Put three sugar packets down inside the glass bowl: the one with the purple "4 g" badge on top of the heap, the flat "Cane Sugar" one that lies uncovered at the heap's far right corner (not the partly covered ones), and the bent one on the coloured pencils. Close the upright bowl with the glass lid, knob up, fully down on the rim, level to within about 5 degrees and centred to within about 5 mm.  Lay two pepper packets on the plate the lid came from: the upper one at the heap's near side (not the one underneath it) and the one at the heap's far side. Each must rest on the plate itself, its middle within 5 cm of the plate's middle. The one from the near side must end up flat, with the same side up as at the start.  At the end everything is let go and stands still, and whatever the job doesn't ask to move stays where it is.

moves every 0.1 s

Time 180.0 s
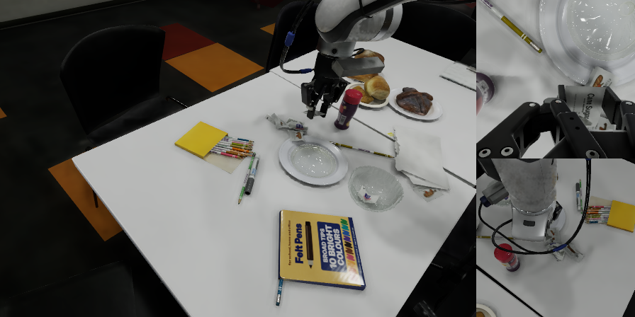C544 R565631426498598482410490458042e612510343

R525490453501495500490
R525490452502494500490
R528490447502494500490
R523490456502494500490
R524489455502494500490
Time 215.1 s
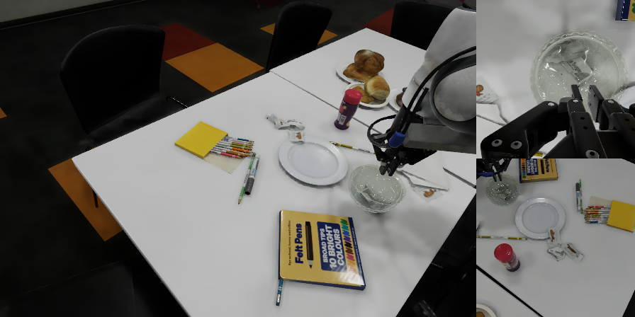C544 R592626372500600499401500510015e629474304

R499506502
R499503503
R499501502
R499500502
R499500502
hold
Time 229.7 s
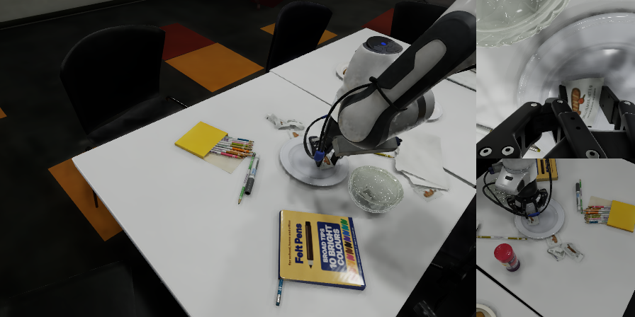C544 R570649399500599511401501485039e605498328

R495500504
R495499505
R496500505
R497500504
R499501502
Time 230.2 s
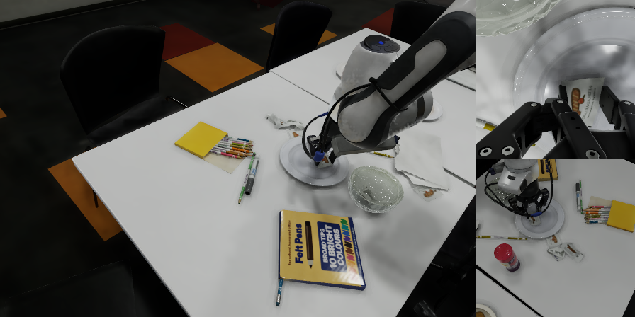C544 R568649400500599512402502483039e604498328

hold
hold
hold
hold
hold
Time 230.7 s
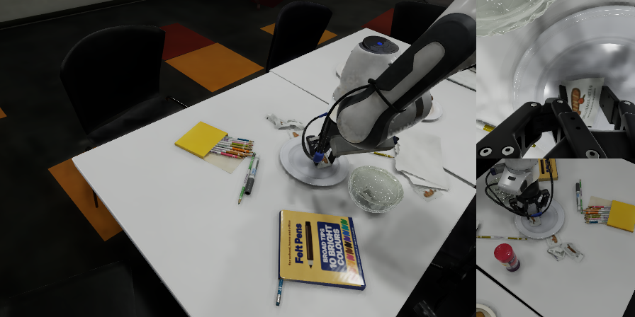C544 R568649401500599512401502484039e604498328

hold
R501499499500500500514
R500499499500500500513
R500499499500500500512
hold
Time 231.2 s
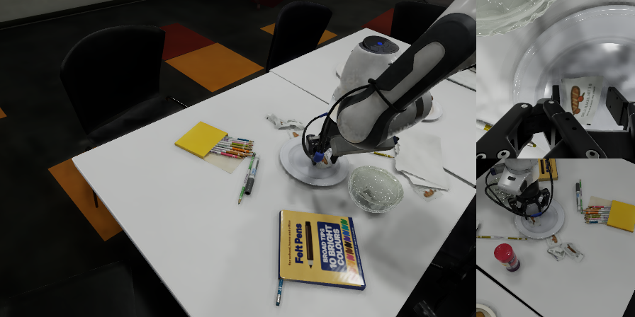C544 R568649401500599512401502484052e604498328

hold
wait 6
R498480503499496500500
R495461507498491499500
R488456519497488499500
R483458529496486500500
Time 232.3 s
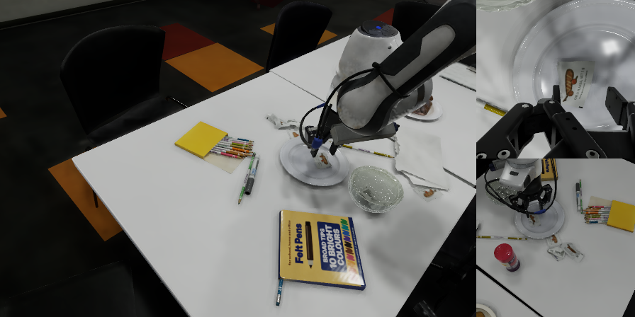C544 R566641404500599511402503478051e606496327

R482469532496486500500
R480482536496486500500
R478491538497486499500
R476498539497486499500
R473502542497486499500
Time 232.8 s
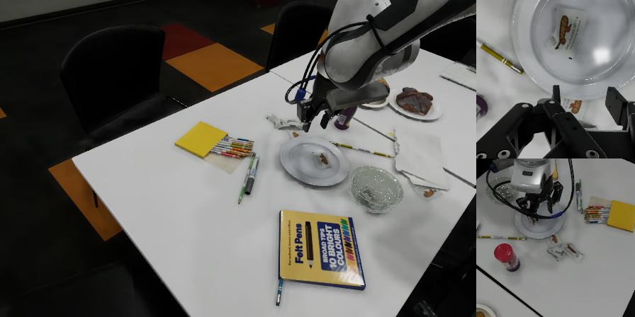C544 R559631415500600507406502465051e609497330

R471504544496486499500
R472505543497486500500
R470508546497486500500
R470511545497486500500
R471513543497486500500
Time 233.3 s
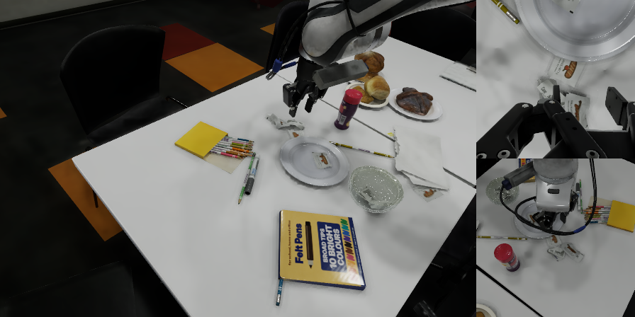C544 R551629429500600504412502452051e606507337

R476514534497489500500
R479516530498490500500
R481517526498491500500
R481516523498491501500
R482516520498492501500
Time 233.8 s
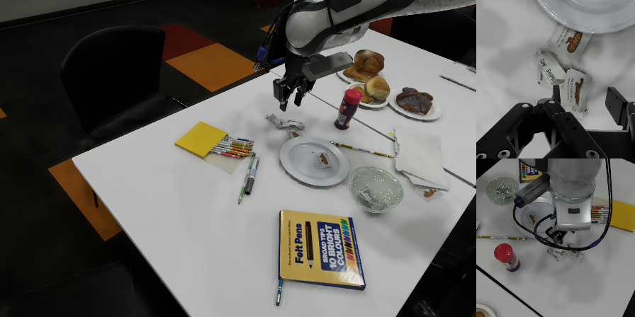C544 R546632437501600501416502446051e604519343

R484515518499492501500
R486513516499493501500
R487512514499493501500
R487511512499493501500
R487511511499493502500
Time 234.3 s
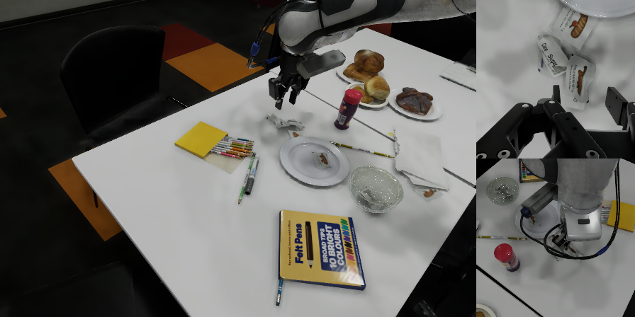C544 R543634442502600501418502443051e603527346

R488511510499494502500
R490511507499495502500
R491510505499495501500
R492508503499495501500
R492507501499495501500
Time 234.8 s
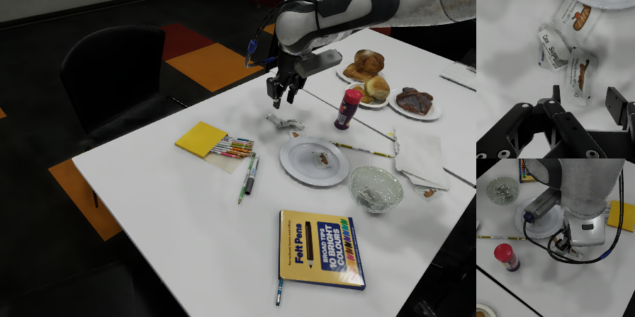C544 R542635444502600500419501442051e603532347

R493507501500496501500
R493507500500496501500
R494507500500496501500
R495505500
R497503501
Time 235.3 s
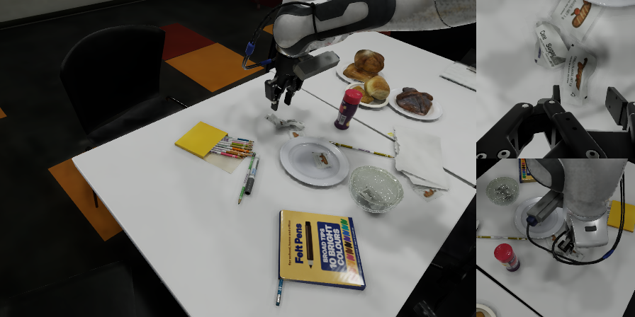C544 R541637444501600500421501438051e602534347

hold
hold
hold
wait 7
R500510498
R500519498
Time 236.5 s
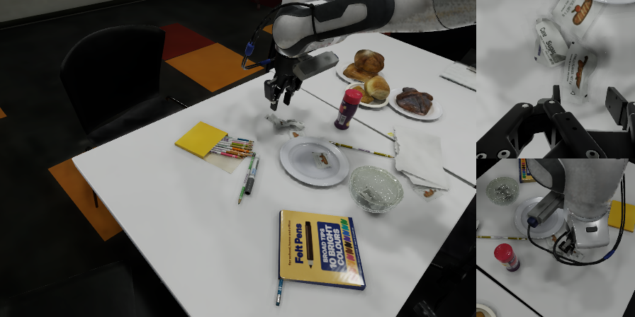C544 R541637444501600500422501438051e602535347

R500525498
R499522500
R497520502501501501500
R496517504
R495514505
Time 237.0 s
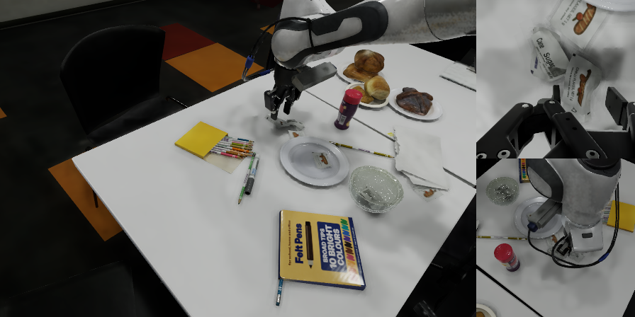C544 R542644442502600498422501438051e602539348

R495513506
R495513506
R495513506
R495513506
R495512506
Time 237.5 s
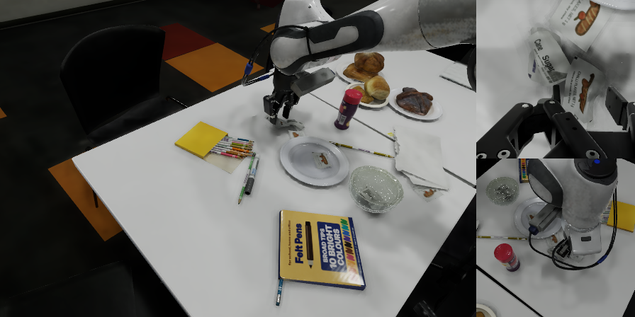C544 R542648442502600498422501438051e602541348

R495508506502502502500
R495505506502502502500
R495503506
R496502505
R496502505
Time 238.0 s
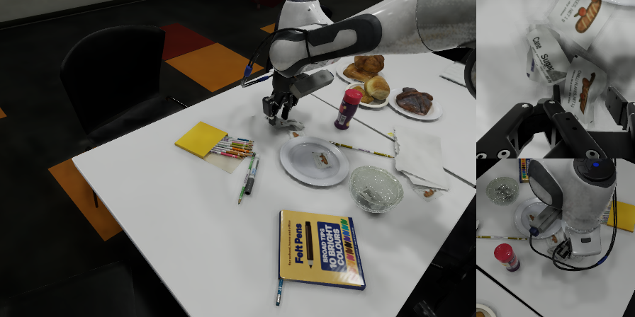C544 R541649443501600499422500438051e601543348

R497503504
R498503503
R499502502
hold
hold
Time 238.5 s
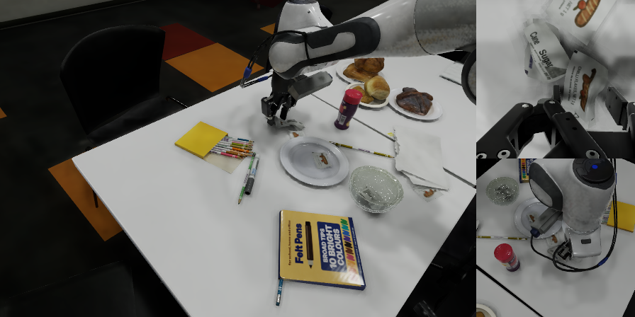C544 R540650444500600500421500439051e601544348

hold
hold
hold
hold
R501499499499500500473
R501499499499500500473
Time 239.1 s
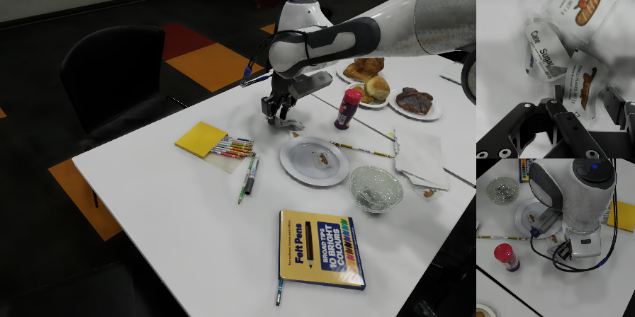C544 R540650444500600500420500439043e601544348

R501499499499499500477
R501500499499499500486
R501500499499499499491
R501500499499499499491
R501500499500499500491
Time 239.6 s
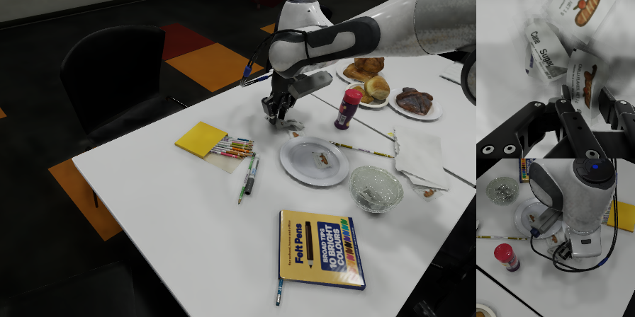C544 R540650444500600500420500439034e601544348

hold
hold
hold
hold
hold
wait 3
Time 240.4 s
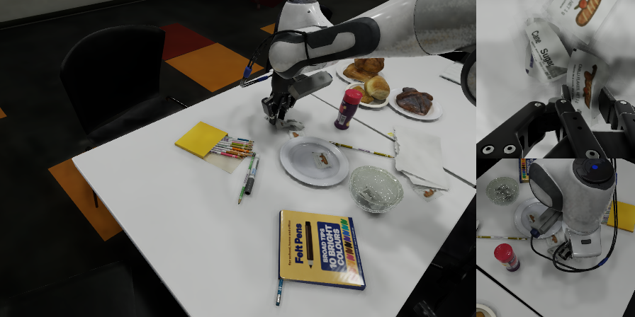C544 R540650444500600500421500439034e601544348

hold
hold
hold
hold
hold
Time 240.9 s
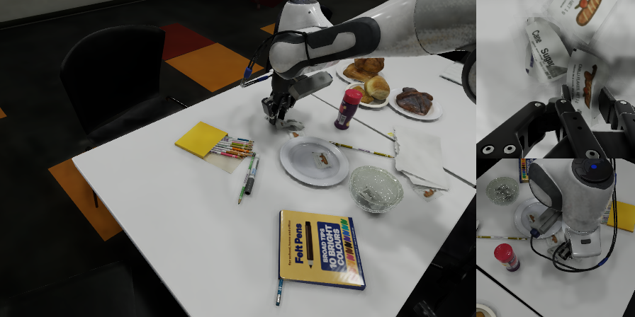C544 R540650444500600500421500439034e601544348

hold
hold
hold
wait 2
R500487500499501499490
R500475500
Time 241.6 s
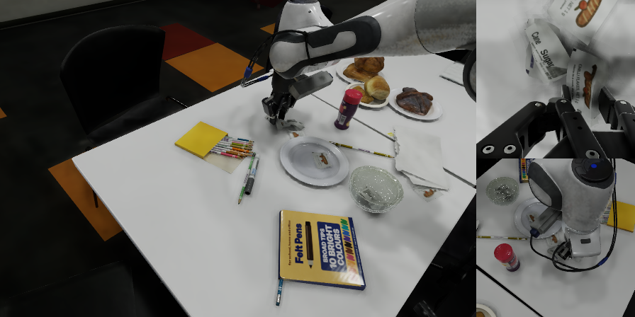C544 R540650444500600500421500439033e601543348

R503462491499506499490
R507453482499510499490
R512463466499514499490
R516475455499515499490
R518488446499515499490
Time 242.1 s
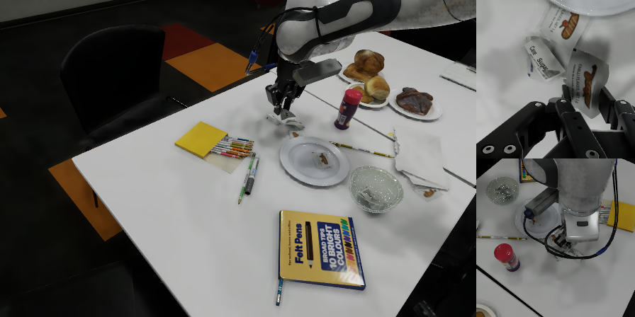C544 R542638438500600500416500446033e602527345

R516496455499512499490
R517498455500512499490
R517497455500513500490
R518496451500515500490
R513495461500512500490
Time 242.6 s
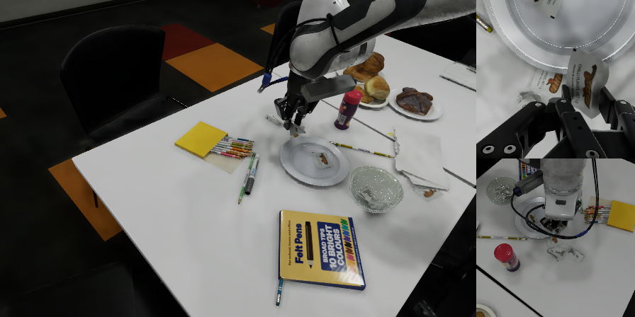C544 R548639423501600499410500457033e604511338

R513495461501512500490
R513496460501513501490
R513498458501514501490
R510498465501512500490
R506504475501509500490
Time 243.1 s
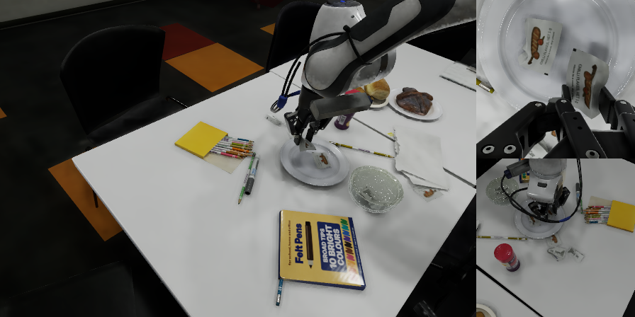C544 R554640408501600499405500468033e605502332

R502509485501507501490
R499514492501505501490
R498515497501505501490
R495513499502504501490
R493513502502504501490
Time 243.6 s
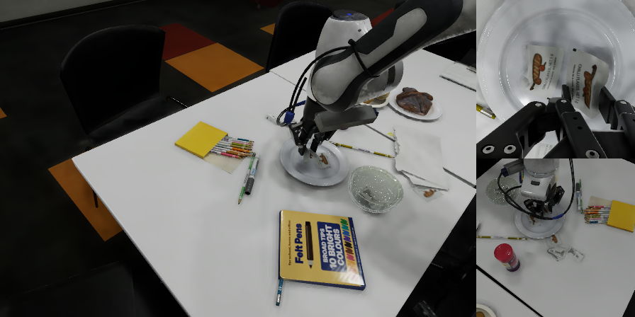C544 R557644404501600499405500470033e605501331

R492513502501504501490
R491513503501504500490
R491513504501504501490
R490513504501504501490
R490510505501503501490
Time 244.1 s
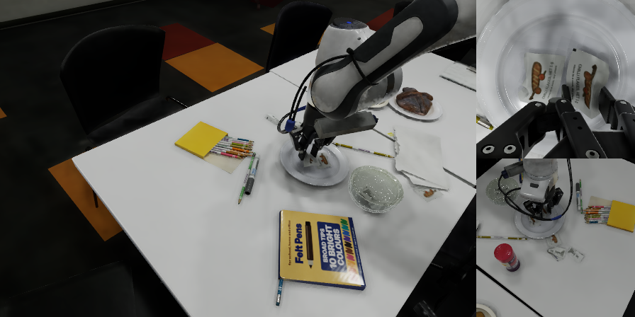C544 R557647402501600499404500471033e604502332

R490508505501503501490
R489506506501503501490
R489504506501503501490
R489504506501503501490
R489504506501503501490
R490504506
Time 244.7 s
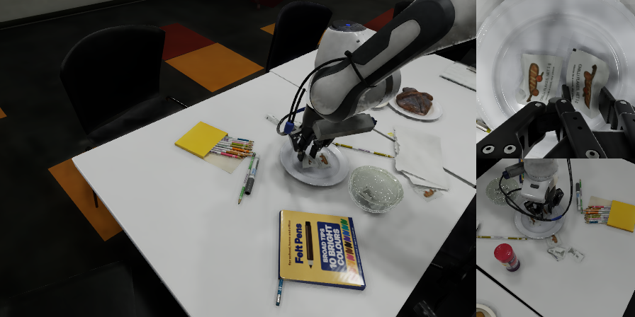C544 R556648402500600499404500472033e604503332

R492504506
R495503505
R498502504
hold
hold
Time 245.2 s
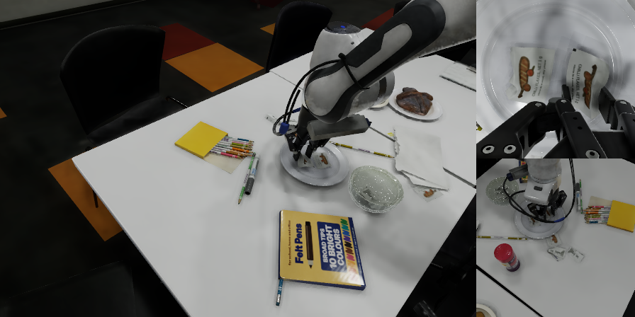C544 R554649404500600500404500473033e603505333

R502498500
R502498499
R502498499
R502498498
R501498498
R501498498
R501498498
R501498498
R501498498500500500514
R501498498500500500512
R501498498500500500512
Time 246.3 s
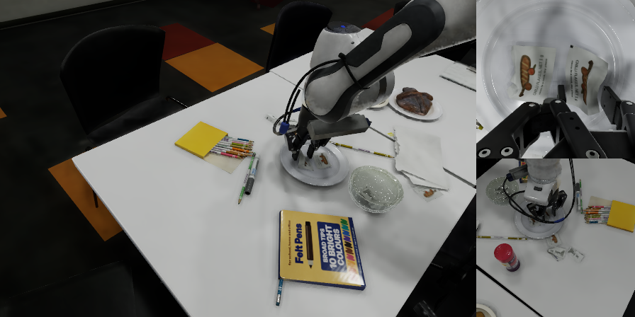C544 R554649404500600500404500474044e603505333

R501498498
R501499498
R501499498
R501499498
hold
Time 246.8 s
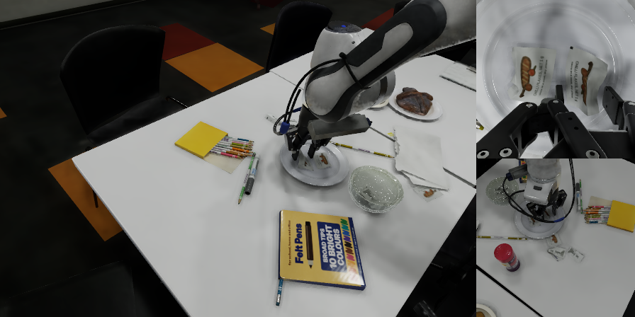C544 R554649404500600500404500474045e603504332

hold
hold
hold
R500477501
R500453501
R501432500
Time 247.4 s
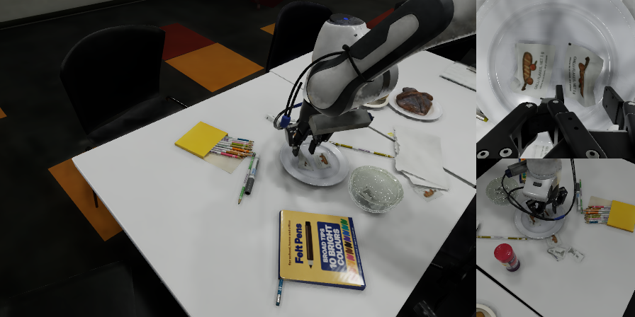C544 R554643405500600500404500474045e604501331

R502419498
R503439496
R505464495
R506489495
R506503497
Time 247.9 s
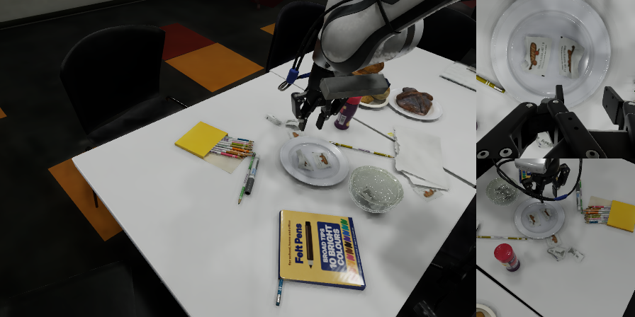C544 R554623404498600499404498474045e610491323

R504507500
R502505502
R501503504
R500503505
R500503504
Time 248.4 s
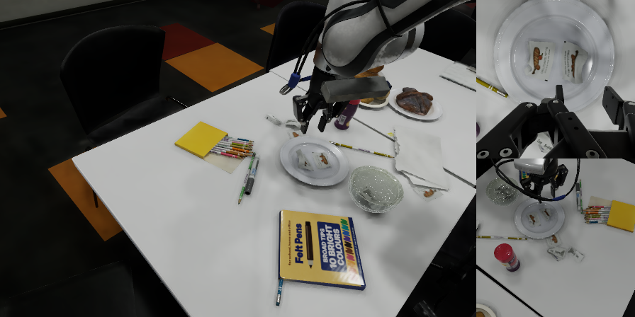C544 R555624403500600499404499474045e610491323

R499502504
R498501504
R497500504
R498500503
R498500502
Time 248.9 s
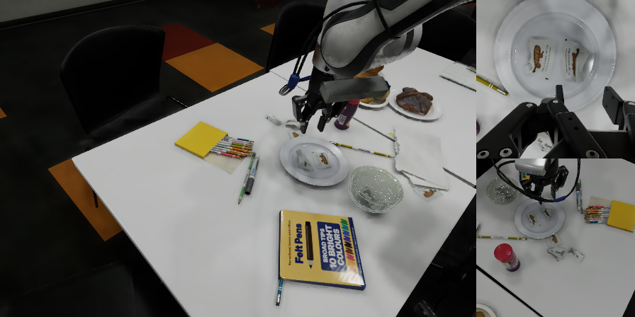C544 R555625404500600500404500474045e610491324

hold
hold
hold
hold
hold
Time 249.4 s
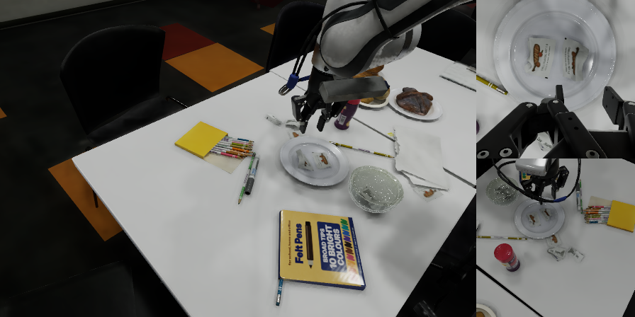C544 R554625404500600500404500474045e609491324

hold
hold
hold
hold
hold
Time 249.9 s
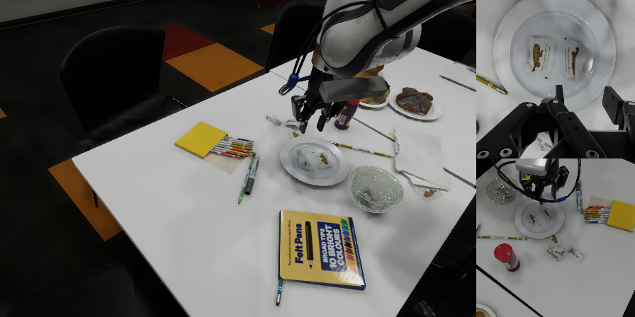C544 R554625404500600500404500474045e609491324

hold
hold
hold
hold
hold
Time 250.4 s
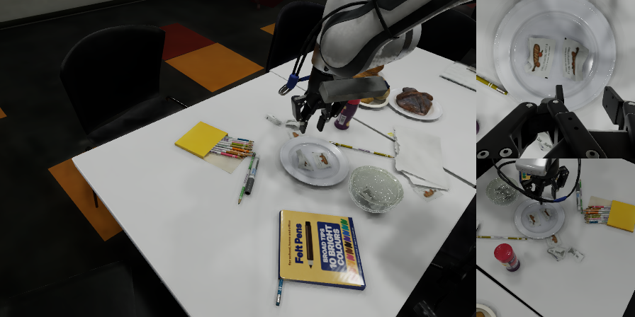C544 R554625404500600500404500474045e609491324

done
